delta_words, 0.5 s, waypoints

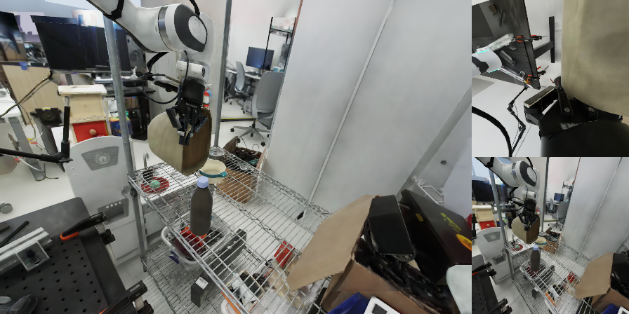R -118 264 530, -5 90 -44, 69 35 63, 10. Camera 559, 6 49 87, 99 -13 0

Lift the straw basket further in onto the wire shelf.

R right 84 down 9 away 17 tipnear 3 tipleft 1 close 10
